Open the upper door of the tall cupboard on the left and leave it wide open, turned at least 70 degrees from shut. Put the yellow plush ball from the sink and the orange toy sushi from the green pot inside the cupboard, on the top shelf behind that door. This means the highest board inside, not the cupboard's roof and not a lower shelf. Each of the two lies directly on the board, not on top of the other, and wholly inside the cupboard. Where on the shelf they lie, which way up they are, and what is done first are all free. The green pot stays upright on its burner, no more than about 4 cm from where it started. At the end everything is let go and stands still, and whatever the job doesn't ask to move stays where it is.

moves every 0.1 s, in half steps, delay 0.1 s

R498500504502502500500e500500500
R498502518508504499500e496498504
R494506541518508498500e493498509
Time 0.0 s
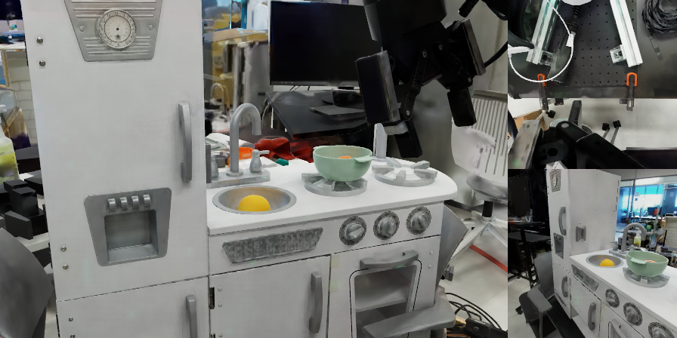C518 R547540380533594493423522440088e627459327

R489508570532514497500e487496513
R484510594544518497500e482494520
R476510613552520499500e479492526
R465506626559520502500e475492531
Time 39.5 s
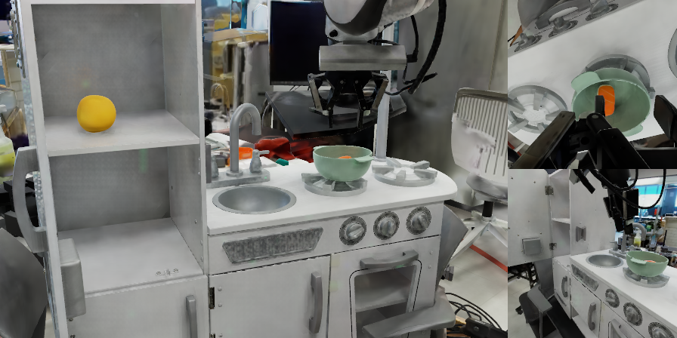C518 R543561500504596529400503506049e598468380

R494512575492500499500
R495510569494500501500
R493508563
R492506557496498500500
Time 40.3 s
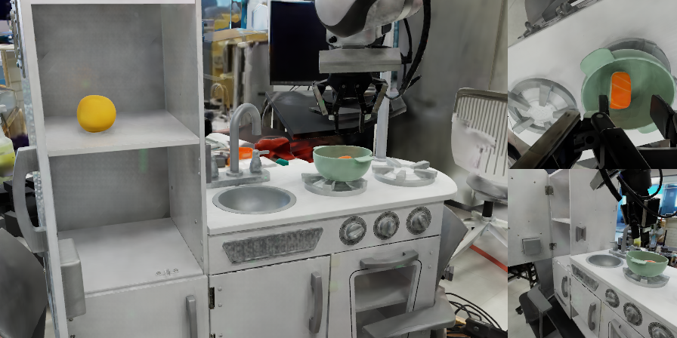C518 R547565511508597523401506510044e594475390

R488502541
R486500538
R483500532
R481498528
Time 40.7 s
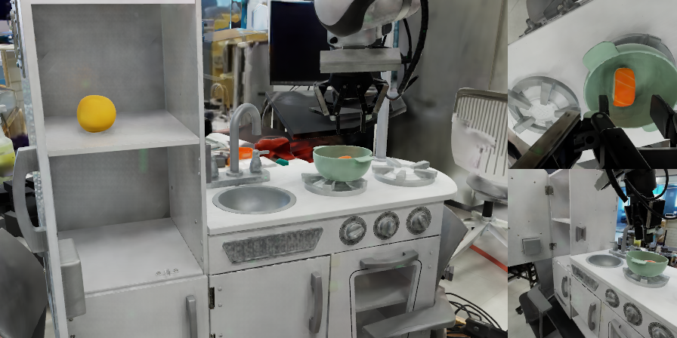C518 R548566512508597521401506511044e594477392

R483498526
R485496526
R488494521
R492492515
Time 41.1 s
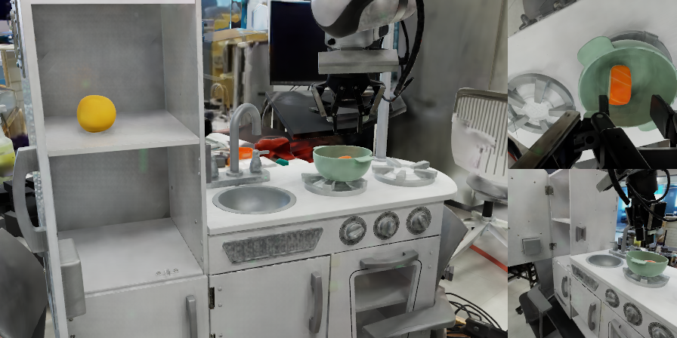C518 R546567515507598521400505509044e593478394

R495492507
R498494500
R500496498
hold
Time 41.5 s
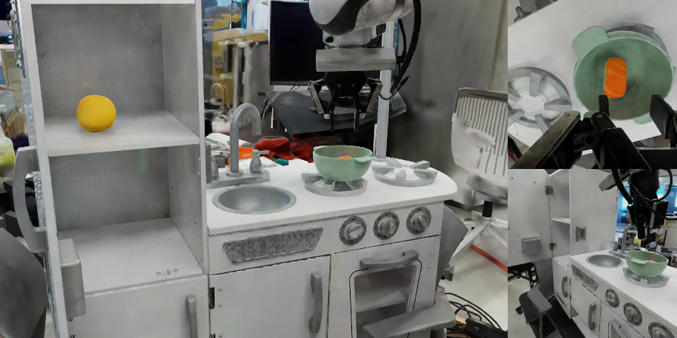C518 R545566516506597522400504508044e593479395

R502500496
R502500496
R502500496
R502500496
R502500496
R502500496
R502500496
R502500496
R502500496
R502500496
R502500496
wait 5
R503526508502502498500
R506554515
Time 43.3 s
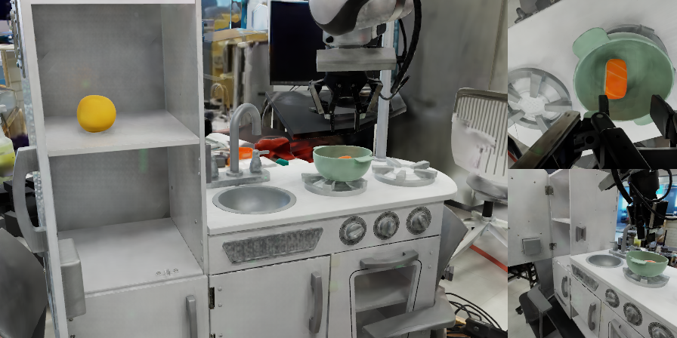C518 R545566516506598521400505508044e593479395

R506572523
R503562528
R501560532
R499554532506502499500
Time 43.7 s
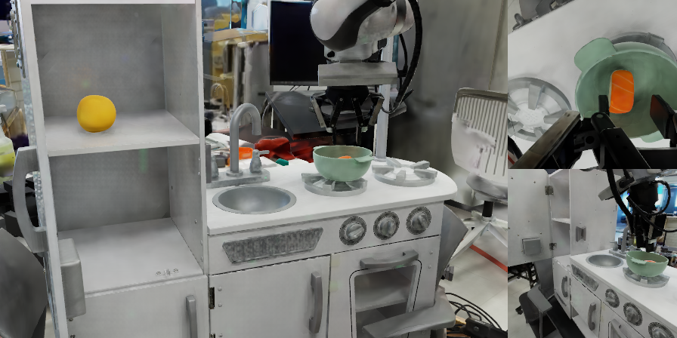C518 R547573515507598520400505508044e592481396

R499550532506502499500
R499546530
R499540528
R497530526
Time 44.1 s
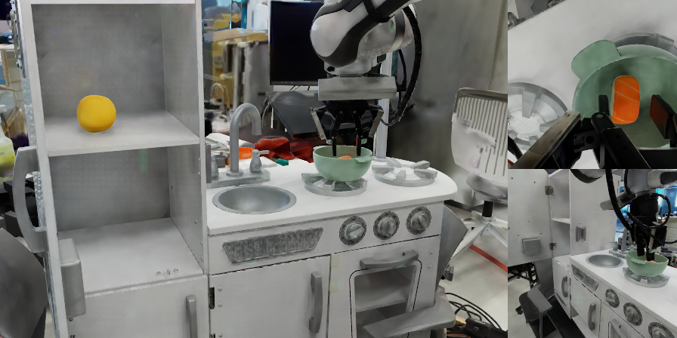C518 R547580517507598520400506508044e592483399

R497526526
R497526526
R497528526
R497530526
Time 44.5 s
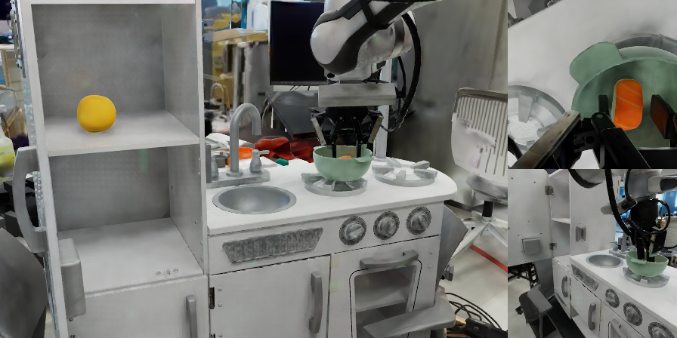C518 R547582517507598520400506508044e591484399

R497530526
R497524526
R497518524
R497512524
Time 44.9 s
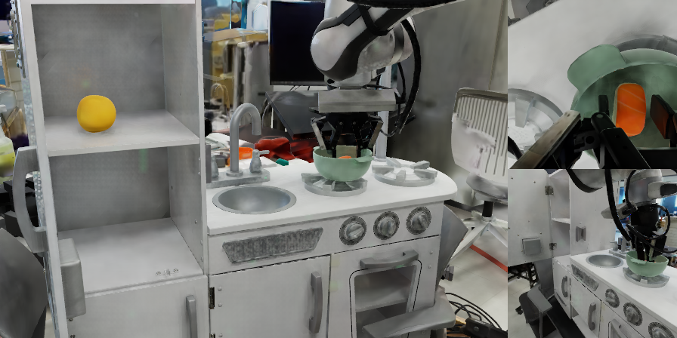C518 R548585518507598520401505508044e591485400

R495510525
R494510523
R494510523
R496510523
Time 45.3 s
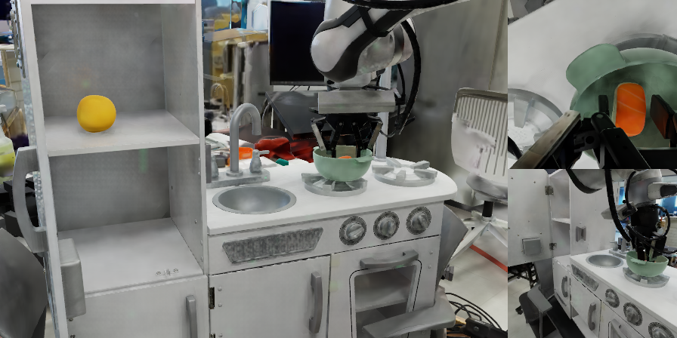C518 R547585518507598521401505509044e591485401

R498508518
R497504514
R499500508
R498498504
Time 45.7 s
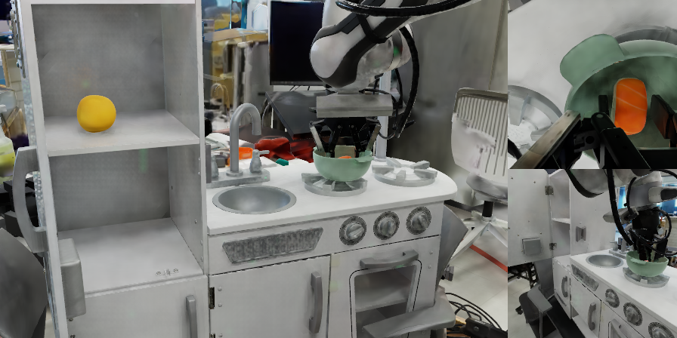C518 R547586521507597522401506509044e591487402

hold
hold
R502498496
R502500496
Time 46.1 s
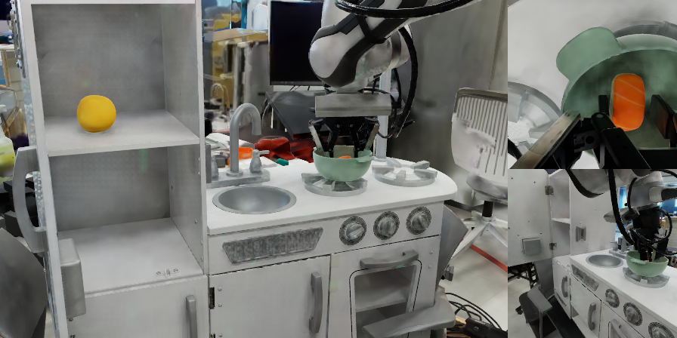C518 R547586521507597522401505509044e590487402

R502500496
R502500496
R502500496
R502500496
R502500496
R502500496
R502500496
R502500496
R502498496
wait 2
R502498498500500500460
R502498498500500500460
R502498498500500500460
R502498498500500500468
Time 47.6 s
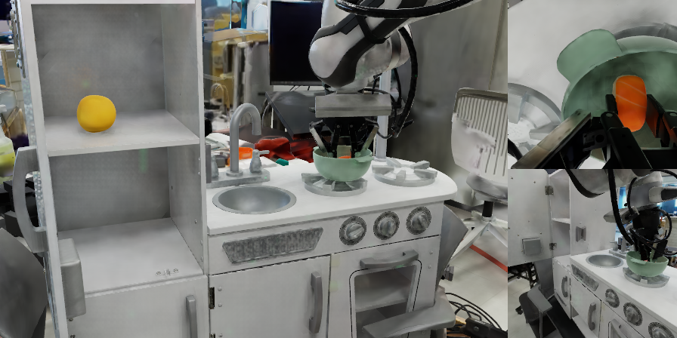C518 R547586521508597522401506509028e590487402

R502498498500500500472
R502498498500500500472
R502498498500500500472
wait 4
R500452496
R500406496
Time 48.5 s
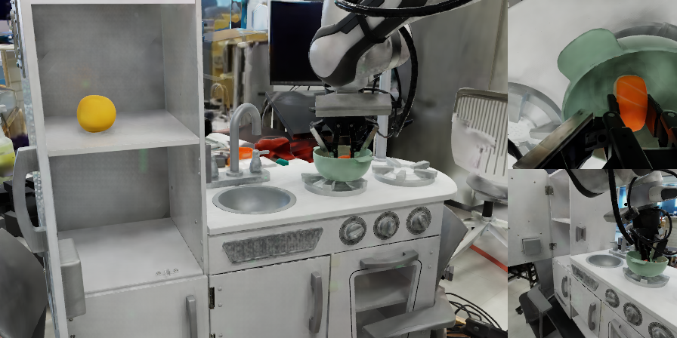C518 R547586521508597522401506509028e591487402

R488372481502498500490
R477356470504496502490
R461390450508494503490
R451430435512492503490
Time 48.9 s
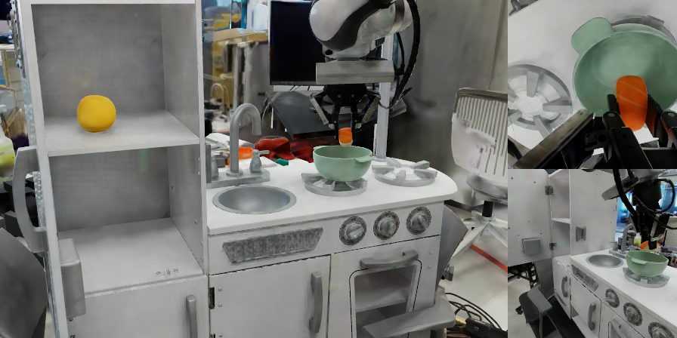C518 R545568519507597524400505509028e593481397

R448468421514490503490
R459492438510492503490
R461494438512492503490
R459488438515492505490
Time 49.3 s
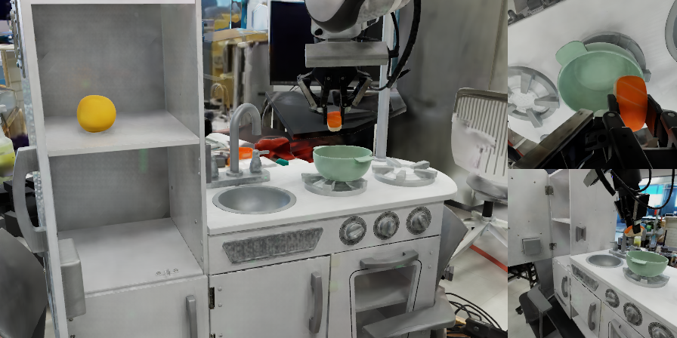C518 R538560509506596529400505504028e594473388

R453482431519492506490
R462484444515494505490
R460482440515492507490
R457480438515492507490
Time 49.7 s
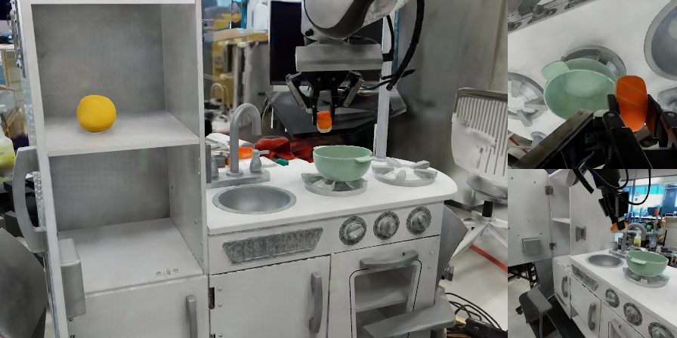C518 R531558498504593536400504500028e596468380

R451480433517490506490
R460484446515492507490
R460482442515492507490
R458480440515492507490
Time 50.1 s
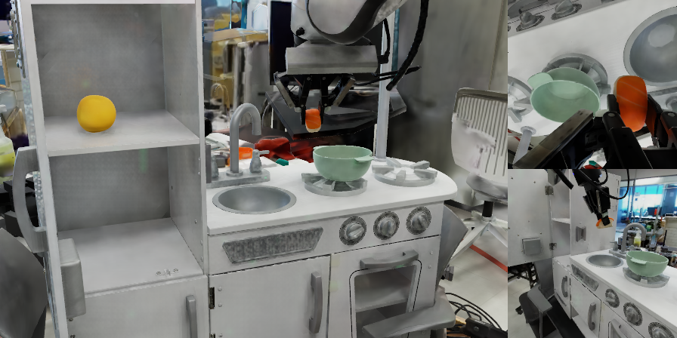C518 R525555489501591542400503496028e598465373

R451476433517492508490
R458480448513494507490
R456480446513492507490
R452478445515492508490
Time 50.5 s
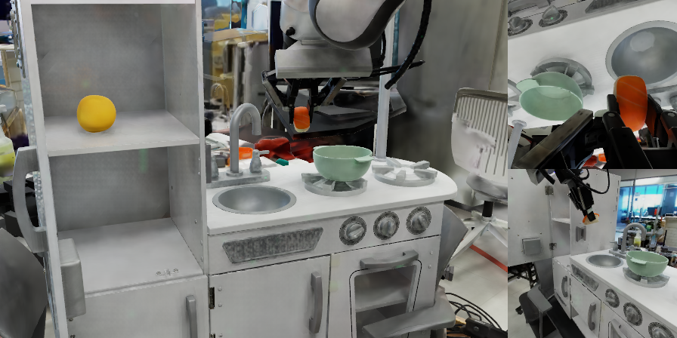C518 R519553479498588548400502492028e600462367

R443478438517490508490
R455482450513492507490
R449482451513492507490
R443480454513492509490
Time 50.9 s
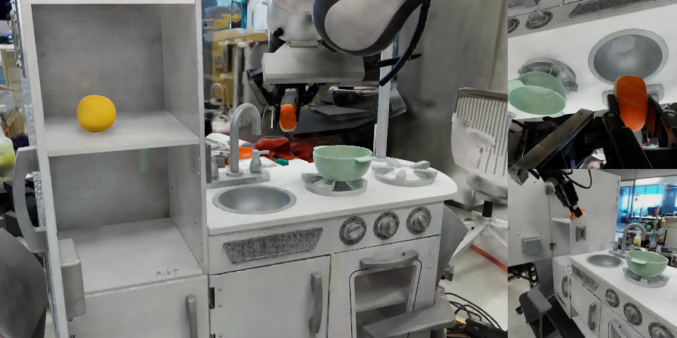C518 R512550470495584554401502488028e602461362

R430480447515490508490
R444484460511492509490
R438486460511492509490
R432484463513492509490
